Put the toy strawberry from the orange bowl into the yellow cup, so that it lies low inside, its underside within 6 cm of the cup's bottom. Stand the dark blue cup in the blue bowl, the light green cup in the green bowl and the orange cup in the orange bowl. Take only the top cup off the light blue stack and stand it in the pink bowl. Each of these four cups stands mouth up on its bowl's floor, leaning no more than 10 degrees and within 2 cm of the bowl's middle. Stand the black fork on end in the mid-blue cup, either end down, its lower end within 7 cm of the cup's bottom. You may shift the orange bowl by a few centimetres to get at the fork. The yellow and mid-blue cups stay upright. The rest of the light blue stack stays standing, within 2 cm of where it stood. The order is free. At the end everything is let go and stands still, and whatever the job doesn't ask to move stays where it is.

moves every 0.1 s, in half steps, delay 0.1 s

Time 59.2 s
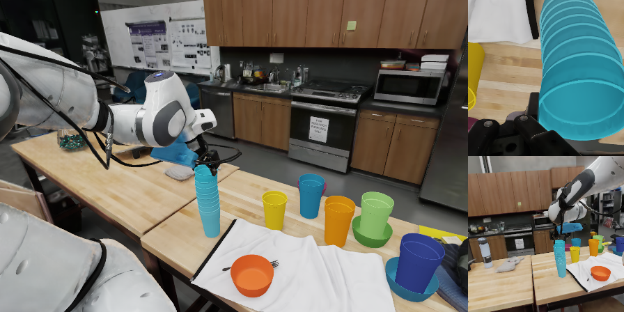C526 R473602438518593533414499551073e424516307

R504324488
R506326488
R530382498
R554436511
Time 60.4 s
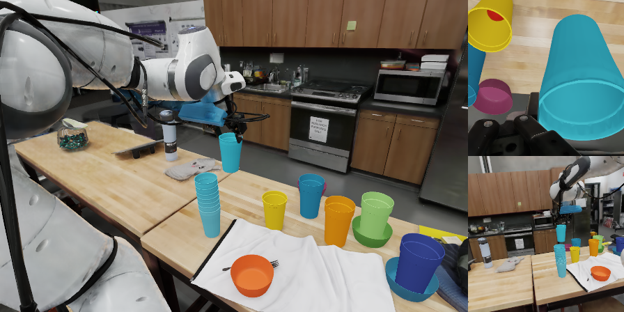C526 R495582448519593532416499555073e435512318

R587500551500494497490
R589502550
R589502550500496497490
R589502550
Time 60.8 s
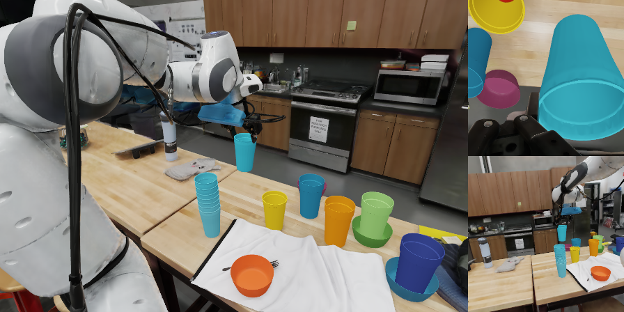C526 R507585454519593532416499555073e446511326

R589502550
R588502553
R588502553500500497490
R588502553
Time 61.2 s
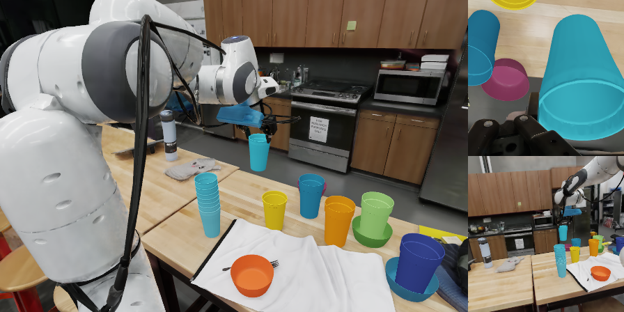C526 R519589461519593531416499554073e458512333

R590502552
R590502552
R593504552500502497490
R593504549
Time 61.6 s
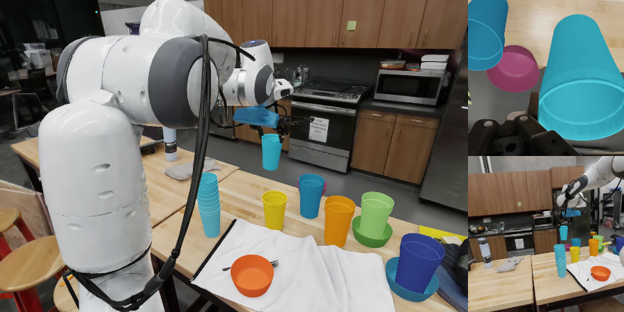C526 R531592468519593532416499555073e470515339

R593504549
R594506547
R591506546
R591506546495502496490
